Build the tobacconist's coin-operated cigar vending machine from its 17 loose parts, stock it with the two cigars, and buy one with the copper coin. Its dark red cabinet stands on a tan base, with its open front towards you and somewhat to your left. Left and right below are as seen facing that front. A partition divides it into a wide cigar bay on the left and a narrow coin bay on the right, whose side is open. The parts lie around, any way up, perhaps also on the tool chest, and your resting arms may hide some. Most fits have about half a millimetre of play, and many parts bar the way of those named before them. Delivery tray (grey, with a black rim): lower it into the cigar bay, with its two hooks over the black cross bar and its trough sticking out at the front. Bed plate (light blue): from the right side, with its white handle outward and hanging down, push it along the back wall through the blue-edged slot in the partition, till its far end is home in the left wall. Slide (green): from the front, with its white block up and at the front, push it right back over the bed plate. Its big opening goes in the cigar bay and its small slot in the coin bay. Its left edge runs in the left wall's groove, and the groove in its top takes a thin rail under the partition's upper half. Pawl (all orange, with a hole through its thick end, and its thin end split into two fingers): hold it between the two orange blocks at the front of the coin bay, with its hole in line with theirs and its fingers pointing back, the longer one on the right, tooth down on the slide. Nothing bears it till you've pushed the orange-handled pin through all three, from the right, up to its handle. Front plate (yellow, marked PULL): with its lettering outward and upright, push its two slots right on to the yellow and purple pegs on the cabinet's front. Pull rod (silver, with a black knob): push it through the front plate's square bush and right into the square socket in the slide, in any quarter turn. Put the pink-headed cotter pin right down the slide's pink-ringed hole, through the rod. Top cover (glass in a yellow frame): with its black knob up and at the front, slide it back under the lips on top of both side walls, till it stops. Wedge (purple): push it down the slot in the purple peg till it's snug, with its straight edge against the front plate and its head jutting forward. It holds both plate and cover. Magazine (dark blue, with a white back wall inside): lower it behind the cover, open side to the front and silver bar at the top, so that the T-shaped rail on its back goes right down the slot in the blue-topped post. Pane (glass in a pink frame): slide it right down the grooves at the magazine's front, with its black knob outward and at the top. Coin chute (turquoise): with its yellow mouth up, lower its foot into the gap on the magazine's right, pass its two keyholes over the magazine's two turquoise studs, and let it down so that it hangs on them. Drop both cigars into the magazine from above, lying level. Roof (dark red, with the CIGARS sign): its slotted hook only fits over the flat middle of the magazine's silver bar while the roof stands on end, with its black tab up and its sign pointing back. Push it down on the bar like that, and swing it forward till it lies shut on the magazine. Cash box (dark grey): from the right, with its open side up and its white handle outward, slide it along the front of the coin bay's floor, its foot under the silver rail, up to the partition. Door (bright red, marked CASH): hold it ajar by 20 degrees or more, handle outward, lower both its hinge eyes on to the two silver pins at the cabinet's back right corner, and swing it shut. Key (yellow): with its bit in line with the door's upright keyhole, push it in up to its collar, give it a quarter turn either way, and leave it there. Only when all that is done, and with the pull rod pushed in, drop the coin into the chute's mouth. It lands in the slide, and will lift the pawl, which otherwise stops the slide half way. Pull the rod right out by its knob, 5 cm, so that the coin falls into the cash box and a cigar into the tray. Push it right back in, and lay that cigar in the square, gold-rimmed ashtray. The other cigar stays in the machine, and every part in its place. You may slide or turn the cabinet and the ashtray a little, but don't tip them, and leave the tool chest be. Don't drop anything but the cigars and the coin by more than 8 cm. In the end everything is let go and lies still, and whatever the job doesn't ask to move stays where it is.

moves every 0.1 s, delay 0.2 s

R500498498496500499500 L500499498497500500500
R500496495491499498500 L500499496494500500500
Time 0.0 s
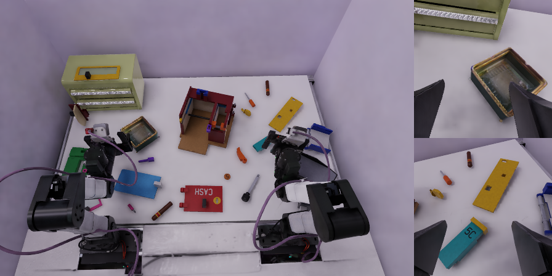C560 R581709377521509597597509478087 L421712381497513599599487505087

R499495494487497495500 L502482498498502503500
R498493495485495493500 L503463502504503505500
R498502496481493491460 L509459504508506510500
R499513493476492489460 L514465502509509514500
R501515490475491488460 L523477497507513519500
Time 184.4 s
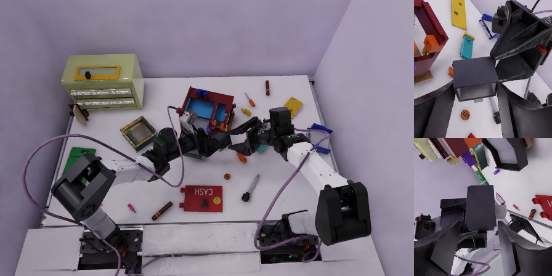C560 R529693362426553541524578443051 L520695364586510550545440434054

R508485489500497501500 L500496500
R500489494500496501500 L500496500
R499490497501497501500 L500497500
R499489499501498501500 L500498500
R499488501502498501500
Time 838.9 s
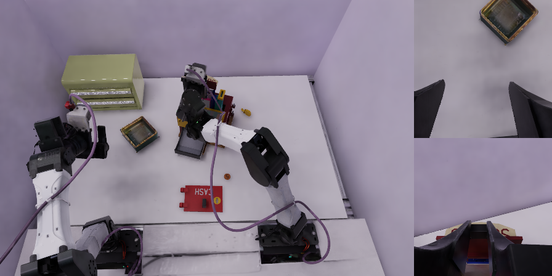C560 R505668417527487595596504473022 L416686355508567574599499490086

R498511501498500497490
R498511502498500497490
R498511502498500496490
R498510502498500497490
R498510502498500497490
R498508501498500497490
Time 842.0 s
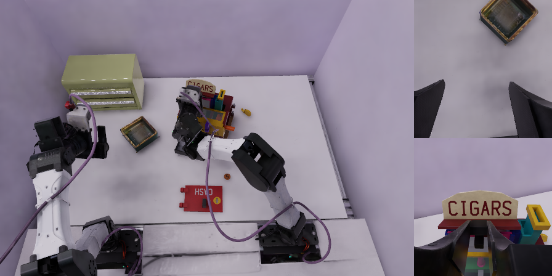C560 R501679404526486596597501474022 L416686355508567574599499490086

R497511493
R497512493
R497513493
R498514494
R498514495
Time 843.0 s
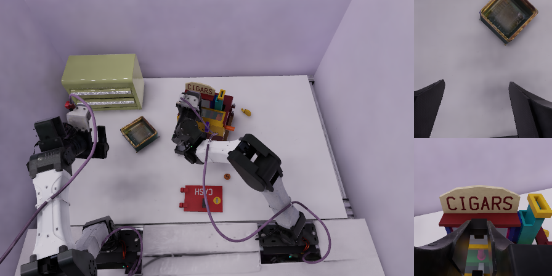C560 R500683403526486595596502474022 L416686355508567574599499490086

R499508496
R499508497
R498506497
R498505498
R499503498
R499503498
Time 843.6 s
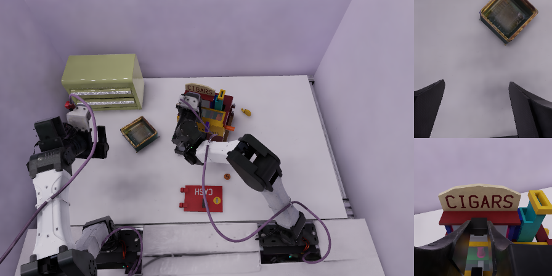C560 R500684402526486595596501474022 L416686355508567574599499490086

R499503498
R499503498
R499502498
R499502498
R499502499
R499502499
R499502499
R499502499
R501501500499500500490
R503500501
R502500501499501500520
R502500501499501500521
R502499502499500500518
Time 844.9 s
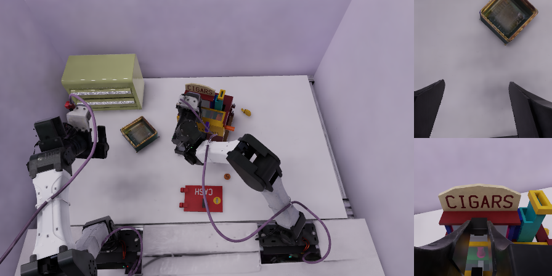C560 R500685402527487595596501473024 L416686355508567574599499490086

R504492507
R508486512504500503500
R507485511504499503500
R506484510504499503500
R503485508504499503500
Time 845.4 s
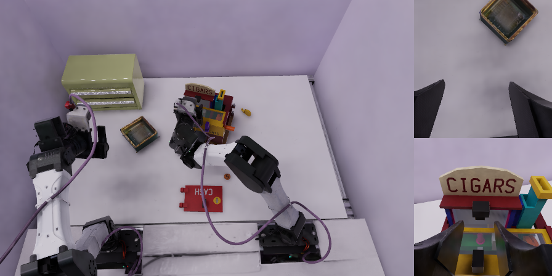C560 R500688400528490596596497472042 L416686355508567574599499490086

R499486503504498503500
R496486500503498503500
R496488499503498503500
R498489499502499502500
R498490499
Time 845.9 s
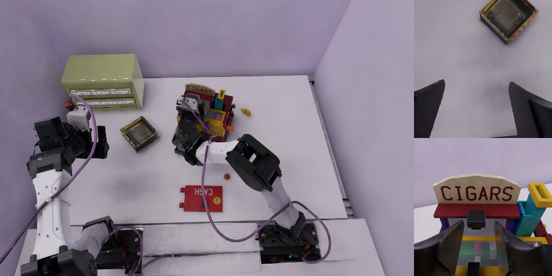C560 R501688402527489596596498473042 L416686355508567574599499490086

R499491499
R500492499
R500496499
hold
R500502500
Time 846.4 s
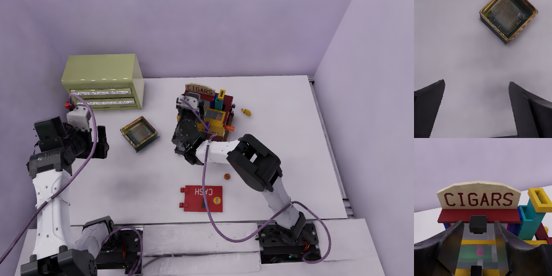C560 R501684402527487596596501473042 L416686355508567574599499490086

R501503500
R500503500
R500503500
R500503500
R500503500
R500503500
R500503500
R501503500
R499502493
R497502485500501501500
R494506478499501499500
R490510472498500497500
R487514468495496491509
R487518468493493486509
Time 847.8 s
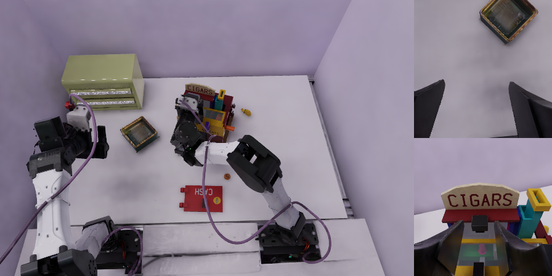C560 R498683399526486596596503474042 L416686355508567574599499490086

R490516470491490483507
R491507472491488483500
R491503475491485483500
R490505477491484484500
R490513477490483483500
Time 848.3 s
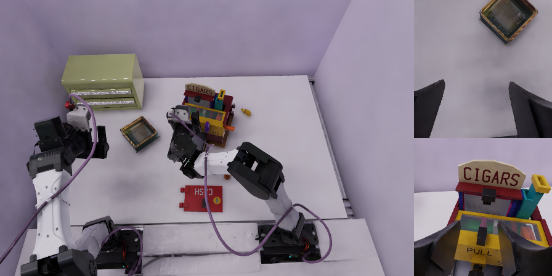C560 R494685388514491599598487485050 L416686355508567574599499490086

R490521477489482482500
R491526475488481481500 L507496506505506502500
R493526474487481482500 L513492512510512504500
R495526474487482483500 L521490516515518505500
R497526473487483484500 L526490518518523507500
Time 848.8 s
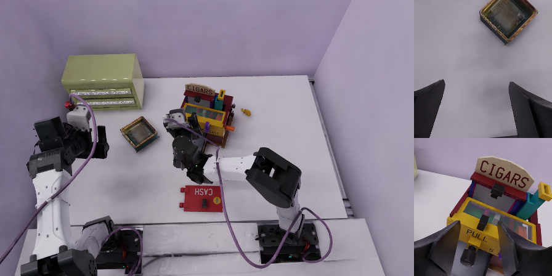C560 R491686380494500600595469506050 L416685356509566575599500489086

R499529473486483485500 L531492517518526508500
R500532473486483485500 L532492516518526508500
R502534473485484485500 L533493515519526509500
R503534472485484485500 L534493514519526509500
R505536470484484485500 L534493513519526509500
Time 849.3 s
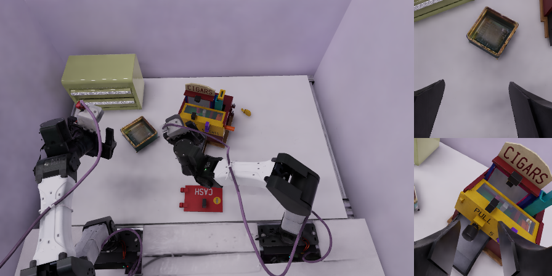C560 R490690372475516596586458529050 L425683360525553581593509465086

R507537468483484485500 L534492513520526509500
R509538465482484485500 L534493511520526508500
R511538464481483484500 L535494510520526508500
R513538461480483484500 L535493509521526508500
R515538459479483484500 L536492508521526509500
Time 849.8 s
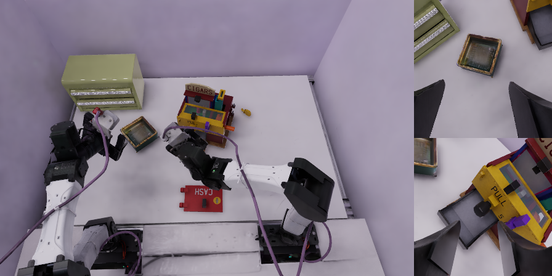C560 R491696363461536585571453552050 L436683364544540580580524445086

R517538457479483484500 L536494507521525508500
R518538455478482484500 L536495506520525508500
R520538453478482484500 L536498505520525508500
R521536452478482484500 L535499504520524508500
R522535452478482484500 L536500503521524508500
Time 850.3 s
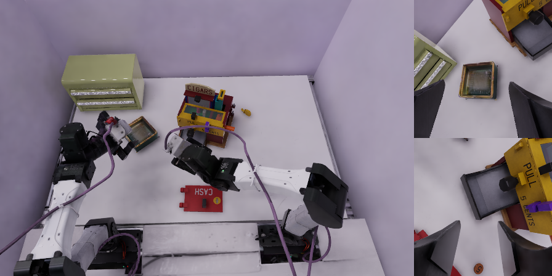C560 R495703350452558565552459575050 L447681366563528573560543432086

R523534451478482484500 L536500502521524507500
R523532452479482484500 L536500501521524507500
R523529453479482485500 L536500500521524507500
R521526455480483486500 L536500498521524507500
R520524457481483487500 L536502496521524506500
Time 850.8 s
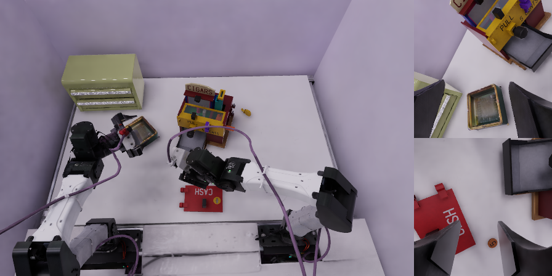C560 R501710336451578540531473591050 L458681367578519559538560430086

R517521459482484488500 L536504495521523506500
R516519462483484489500 L536505494521523505500
R512518466485486491500 L536505494522523505500
R510517470486487492500 L535505493522522504500
R506514478490490493500 L526505493517517503500
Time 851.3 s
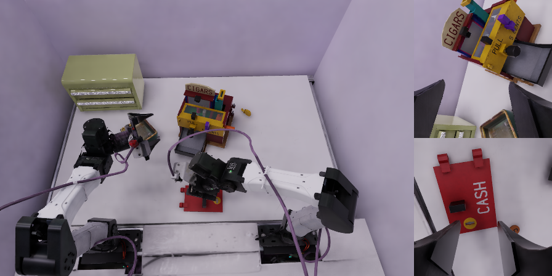C560 R507716324456589515513490599050 L470681367591513540517577438086

R502514485492492495500 L523507493512514502500
R499513490494494496500 L519509493507511502500
R496512493496495497500 L519513494504510502500
R496511495497496498500 L517513495502509502500
R497512495497497498500 L512508496502507501500
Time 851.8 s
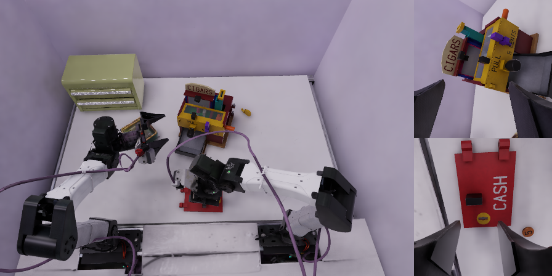C560 R507718319458591504505497600050 L477683366596511527506585447086

R498513495497498497500 L509504496502505500500
R499515495497498497500 L507500496503504500500
R500517495497498496500 L507499497502503500500
R500518495498498496500 L507501497
R501517495498498496500 L506502497
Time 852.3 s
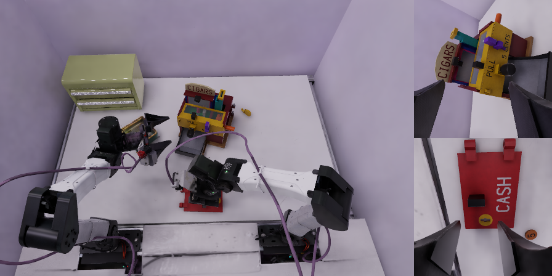C560 R507720318459591502504499600050 L479685366596511524503585448086

R501515495498498497500 L505502497
R502514495498498497500 L503501499
R502513495498498497500
R503513495498498497500
R503513495498498497500
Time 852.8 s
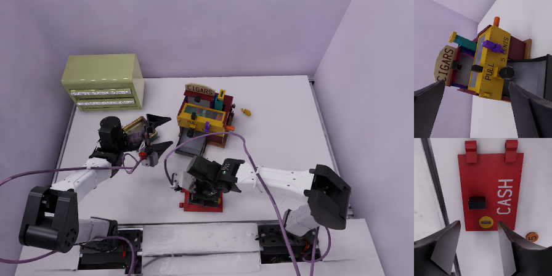C560 R507721318460592502503499600050 L480685365597511522502585448086

R503513495498499497500
R504510496499499497500
R503505498
hold
hold
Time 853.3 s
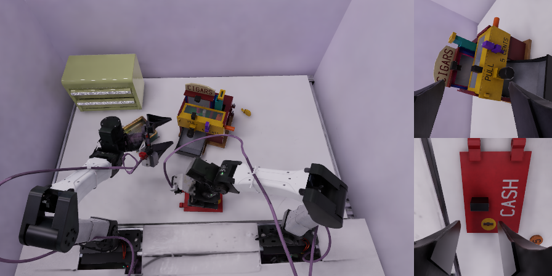C560 R507724317462593500502501600050 L481685365597511522502586448086

hold
R498507501
R495514501
R493520501
R492521501
R492515502
R491511502
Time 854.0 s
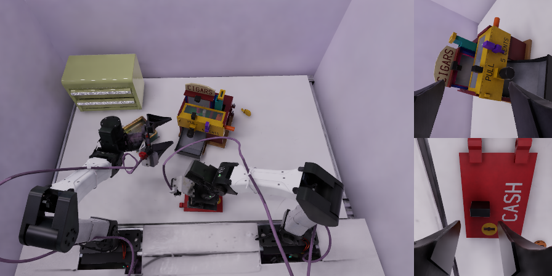C560 R507728317463593499501502600050 L481685365597511522502586448086

R492509502
R493509502
R495509502
R496508502
R496507502
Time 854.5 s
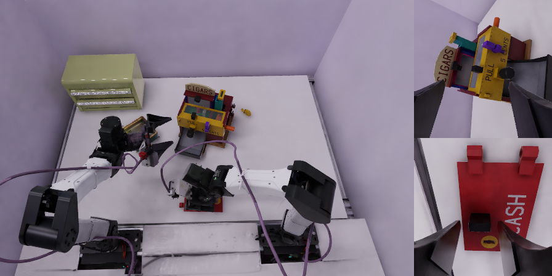C560 R504733317463593499500501600050 L481685365597511522502586448086

R496507501
R497505501
R499503501
R500502501
R500501502
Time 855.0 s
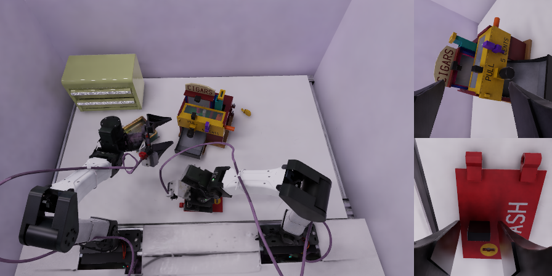C560 R503735317462593499499501600050 L481685365597511522502586448086

R501501502
hold
hold
R501501502
R501501501
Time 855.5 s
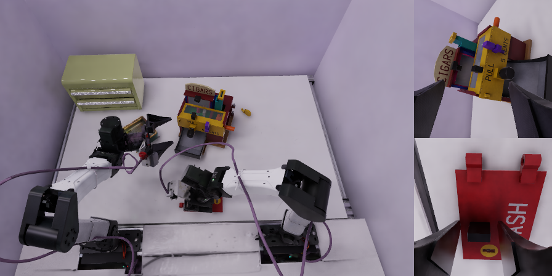C560 R503735317462592499500501600050 L481685365597511522502586448086

hold
hold
hold
R500500500500500501460
R500500500500500501460
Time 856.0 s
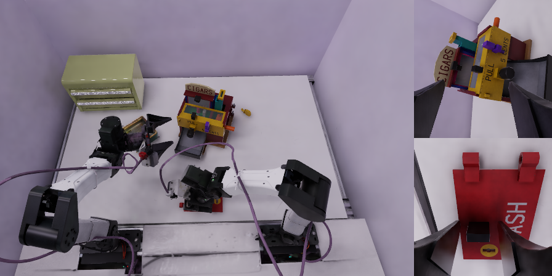C560 R503735317462593500502501600050 L481685365597511522502586448086

R500500500500500501461
R500499500500500500474
R500499500500500500473
R500499500500500500473
hold
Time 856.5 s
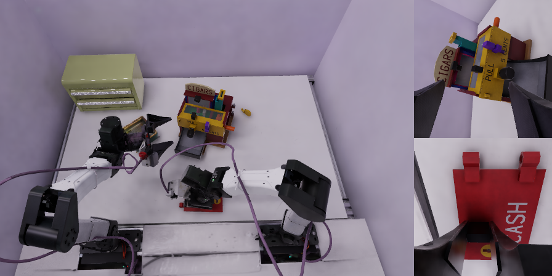C560 R503736317462593500502501600028 L481685365597511522502586448086

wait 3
R502496499
R504493499499500498490
R506488497
R507483496498500497490
R503474497497500500490
R495466500496501505490
R490460503495503511490
R487456505494504516490
R490455509492507519490
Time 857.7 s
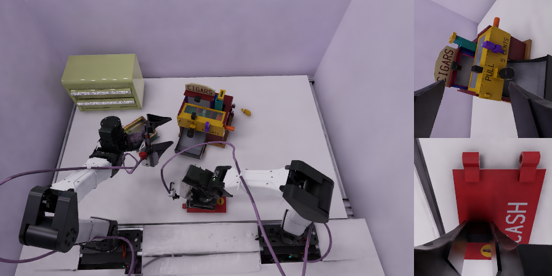C560 R505732316464593498502503600028 L481685365597511522502586448086

R493455511491508520490
R496457511489508521490
R499458510488508521490
R502460511487508522490
R503461511487508523490
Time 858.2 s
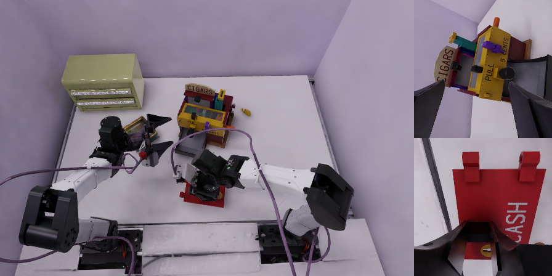C560 R505718321446584496513512598028 L481685365597511522502586448086

R504460514488508525490
R504458515488508526490
R506456517489508527490
R507455518489508528490
R509455519490508528490
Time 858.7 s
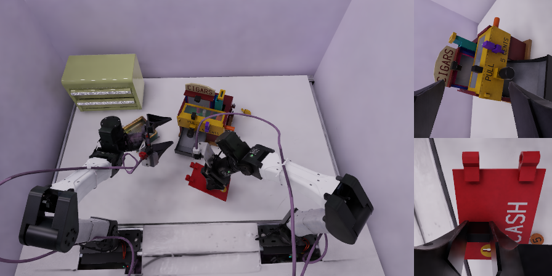C560 R509709328429571497524528593028 L481685365597511522502586448086

R511455519490508528490
R513455520491507528490
R515456519491507527490
R516457518492505526490
R516458517493504525490
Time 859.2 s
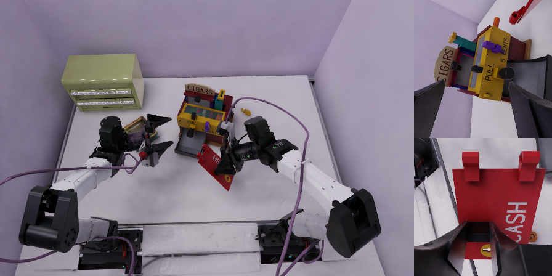C560 R517697339412548507532548582028 L481685365597511522502586448086

R518459517494504524490
R520461517494504522490
R522463517495503521490
R522465517495502520490
R524470519495501519490
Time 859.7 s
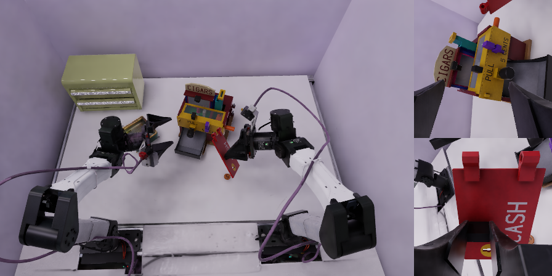C560 R526688349406528517532563571028 L481685365597511522502586448086

R526475521493501518490
R528481524492501516490
R529484525492501515490
R528488526492500514490
R527490528492499513490
